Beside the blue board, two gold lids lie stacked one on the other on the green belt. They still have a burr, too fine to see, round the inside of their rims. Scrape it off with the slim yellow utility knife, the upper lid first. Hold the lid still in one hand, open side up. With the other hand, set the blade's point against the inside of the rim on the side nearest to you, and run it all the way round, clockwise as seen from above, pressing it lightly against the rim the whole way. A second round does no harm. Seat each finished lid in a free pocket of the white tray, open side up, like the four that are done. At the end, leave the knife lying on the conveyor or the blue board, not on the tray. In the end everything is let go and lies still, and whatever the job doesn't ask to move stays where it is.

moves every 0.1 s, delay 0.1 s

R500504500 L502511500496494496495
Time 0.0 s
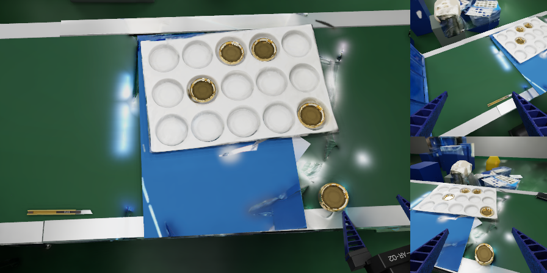C572 R576669273474530592596498527104e591605154 L390637273529558576592504462104e393596160

R501508501 L504522500492489492495
R501513502499499500500 L507536499488488485490
R501516502498499500500 L507544499485487479492
R501517502498499500494 L504548498483488477488
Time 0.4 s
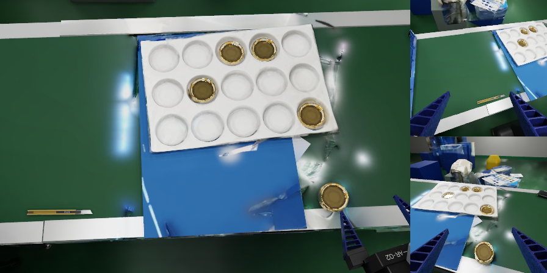C572 R576673273474531592596499528104e592607156 L392647274527563572596483478094e391593162

R502517501498499499494 L503548497483489477491
R503517501498499499494 L503548498482489478488
R503517501 L504548499480490479492
R502517500498499500500 L504548499478491481488
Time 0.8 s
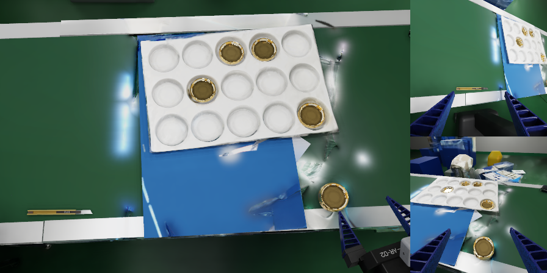C572 R577680274473533590596499529097e594610158 L394667273539570560586449503079e381592175

R502516499 L505549499477490483491
R503516499498499500495 L508548499476488487488
R503517500498499500495 L509547499475486491492
R502516500498499500495 L511541500476485497488
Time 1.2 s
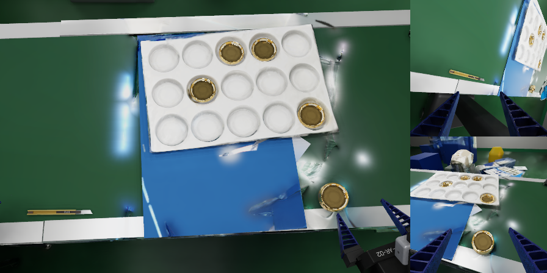C572 R578686274472535589595500530094e595613160 L397685273548576544570437533066e374593192

R502517499 L511535500477484501491
R502517499499499499500 L512525500482486503488
R503517499 L510518501487488505492
R502516500499499500494 L511512501490490504488
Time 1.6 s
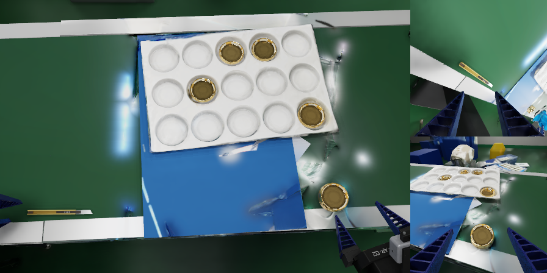C572 R579693273471538588595500531089e596617163 L402701273538589526555455570049e372590212

R502517500498499500494 L510510501491490504491
R501516501498499499495 L509509502492490505488
R501516501 L510508502493490504491
R501517502 L510508501492489504494
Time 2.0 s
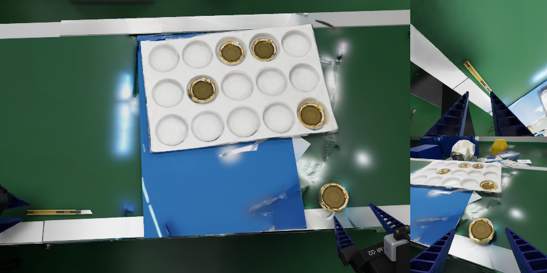C572 R579699273470539587595500532083e597620165 L404706273528594520546468583036e372591217

R500517503499499500500 L510508500491487505500
R499516506 L511508502491484506500
R498515507499499500500 L512510502490481506500
R498512507 L511510501490481503500
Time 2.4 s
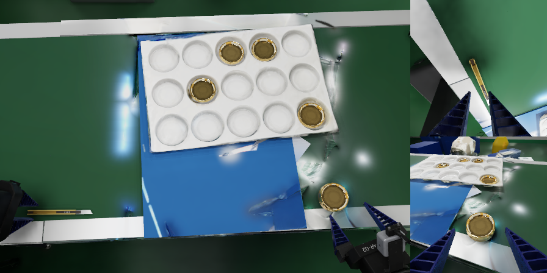C572 R579706275470541586594500533082e597625169 L407709273517598512528484595030e372598220

R498510507499499500500 L508509501491482501500
R498508505 L503508502493486500500
R499506504 L502507501495490499500
R500503502 L500504500497495499500
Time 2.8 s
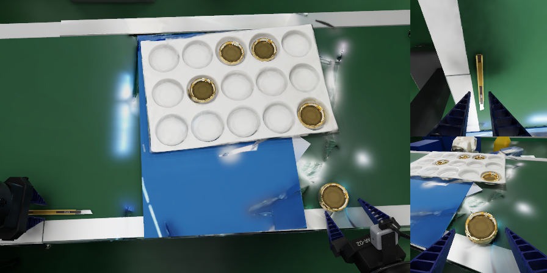C572 R578710277469541585594500534082e597628172 L411713273512599502503498600030e374607223

hold
hold
hold
hold
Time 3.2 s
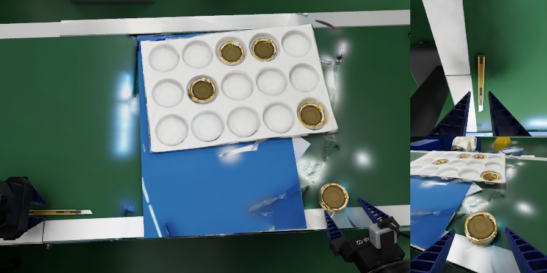C572 R578711278469542585594500534082e597629172 L410714273513599500498500600030e374609224

R499506506 L500507501
R497512511499500499500 L500513502
R496513513 L499515501
R496512512 L499514500
R498509508 L500510500
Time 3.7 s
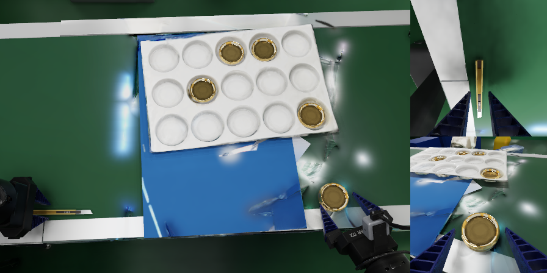C572 R577715282469543585594500534082e597633176 L411719274513599500499500600030e375613224

R498506505 L500507500
R499503503 L499504500
R500502501 L500502500
R500501500500500500460 L500501500500500500470
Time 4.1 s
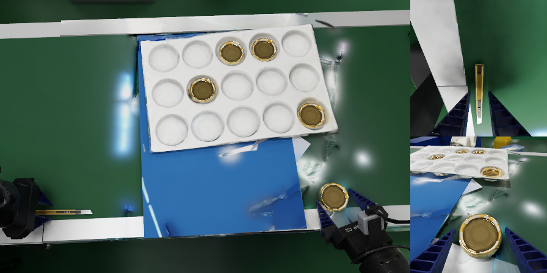C572 R576717284469542585594500534082e597635178 L411721274513599500498500600030e376615224

R499500500500500500460 L500501499500500500470
R499500500500500500460 L500501499500500500485
R499500500500500500460 L500501499500500500491
R500500500500500500460 L500501499500500500491
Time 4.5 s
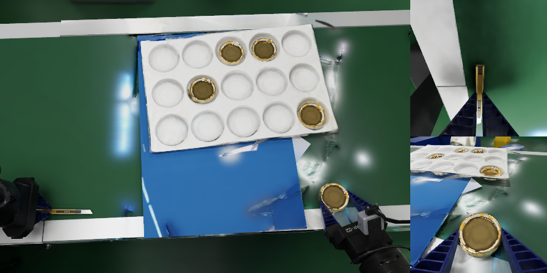C572 R576718284469543585594500534066e597635178 L411721274513599500499500600010e376615224

R500500500500500500460 L500501499500500500491
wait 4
R497491501 L500492499502503500491
R494483502500499500490 L500483500504505501491
R481478505501495501490 L505477506511513501491
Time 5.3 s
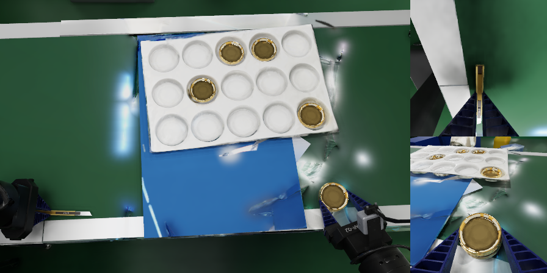C572 R575716284469543585594500534065e597634178 L410720274513599501501498600010e375613223

R469478508500493500490 L512477510516521501491
R459484510500491500490 L520478511517525500491
R453489512501490501490 L525478515517527499491
R453494512500491501490 L529480516518527498491
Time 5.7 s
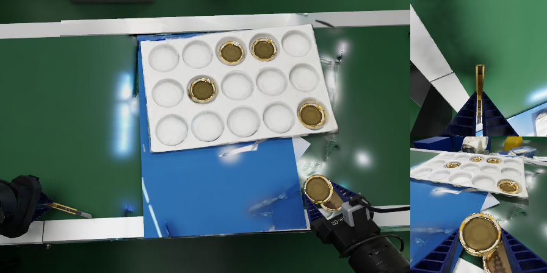C572 R562709287460543581590500544065e602631182 L416710278515597520532476592010e373605220

R453496512500491500490 L531482518519526497491
R452498511501491500490 L532484517519524496491
R452499511500491501490 L533484518521524496491
R452499512500492501490 L534484516522523496491
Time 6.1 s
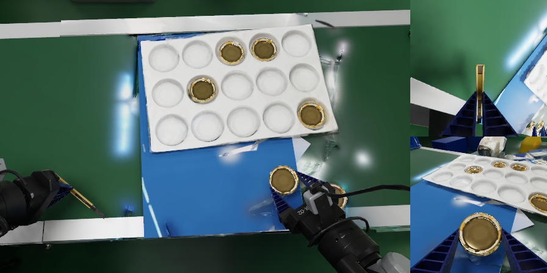C572 R545708292451543576584500554065e603635190 L427704285529589536559454566010e372603218

R453498512501493500490 L534485515522521495491
R452498511500493500490 L534487513523520496491
R453498512500494500490 L532487514524519497491
R460497511501496500490 L533487513524519497491
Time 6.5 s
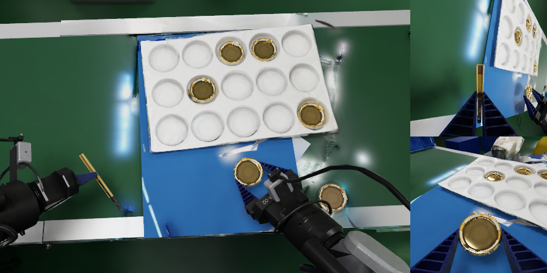C572 R523708297443543570577500563065e601641204 L444696293551568553572433517010e373608217

R467498508500497500490 L532487513525518497491
R478499506 L532486512526518498491
R484498505 L531487511527518499491
R493500502 L531487511527517500491
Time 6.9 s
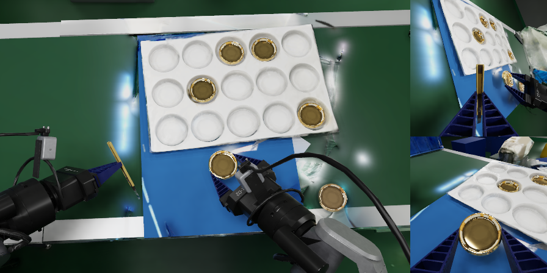C572 R511706300440543568575500566065e597646211 L457691297567547558569432476010e375612223

L530488511527516501491
L531485511527516501491
L530485511527516502491
L531485512527516503491
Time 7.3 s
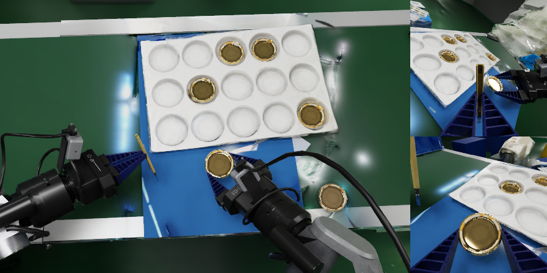C572 R509706300440543568575500566065e596646212 L472684301583522552556455430010e380621231

L532485512527516503491
L529484511524515503491
L525486511520513503491
L519489510514510502491
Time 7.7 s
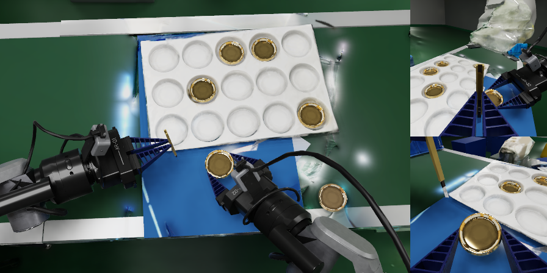C572 R509706300440543568575500566065e596646212 L485678305593509536537488408010e387627240

L515491508510507501491
L508495505505504501491
L502498502
hold
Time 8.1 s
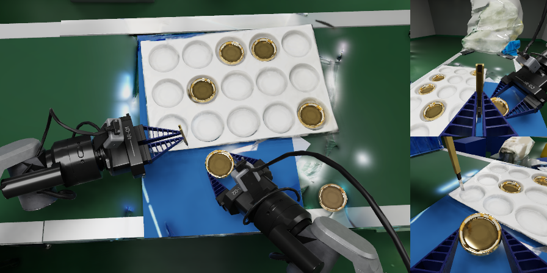C572 R509706300440543568575500566065e596646212 L491675307596506529529500404010e391627246

hold
hold
L511498494
L522497488499500499491
L535495480496500497491
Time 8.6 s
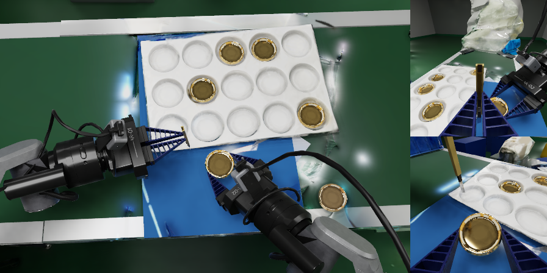C572 R509706300440543568575500566065e596646212 L493675306595507529529500404010e391628246

L540496478494500498491
L533504481494500498491
L522512487495500498491
L510515494497500499491
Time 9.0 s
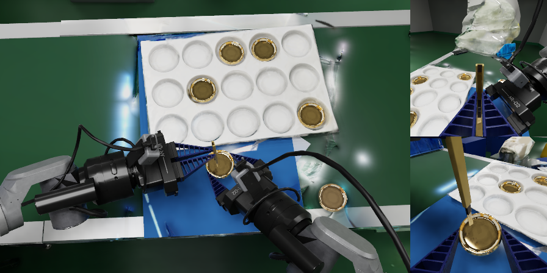C572 R509706300440543568575500566065e596646212 L506676298596507528529492405010e394632245

L503514499
L501508497
L502503492
L503500490
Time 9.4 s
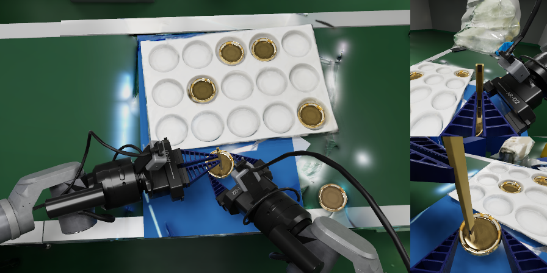C572 R509706300440543568575500566065e596646212 L509681296596507528529490405010e397636244

L502499492
L497498495500500501491
L494498496499500503491
L492500499500500505491
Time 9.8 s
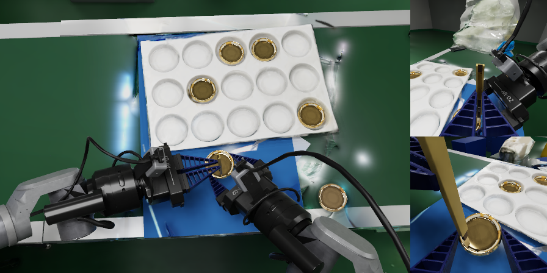C572 R509706300440543568575500566065e596646212 L508681294595508529529491405010e395636243

L493500500501501505491
L493500501501501504491
L492499502502500504491
L492499504503500504491
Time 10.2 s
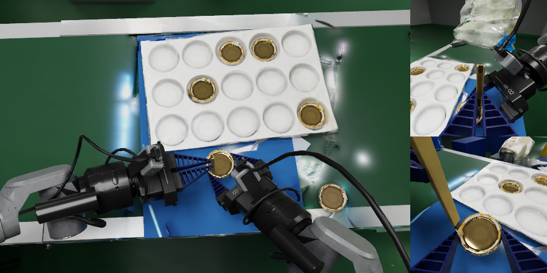C572 R509706300440543568575500566065e596646212 L505681294595514528529494405010e392632243

L493500507504500503491
L495500509505500502491
L495500510505500501491
L498498512505500500491
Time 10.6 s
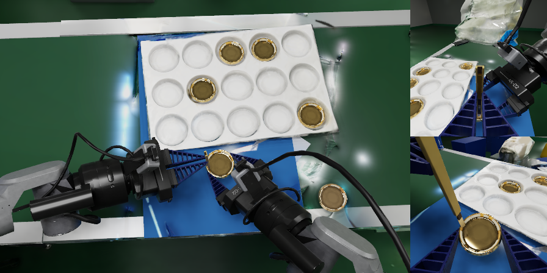C572 R509706300440543568575500566065e596646212 L502681296594517529529499404010e391630243

L501499512505501500491
L503499512505501499491
L504500511505500498491
L506500509505499498491
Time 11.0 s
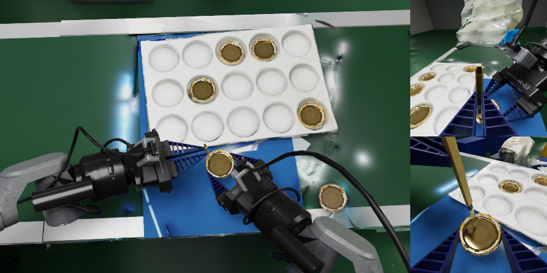C572 R509706300440543568575500566065e596646212 L503681301595514529528507404010e394631245

L507499508504500497491
L508499506503500496491
L508500506503500496491
L508500504501500495491
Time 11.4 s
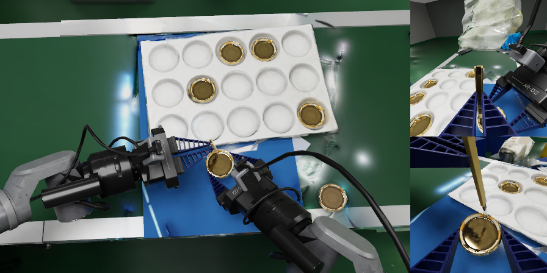C572 R509706301440543568575500566065e596646212 L506681303595507529528510405010e398636246

L508500503501499495491
L508499502500499495491
L508499502499500495491
L508499500498500496491
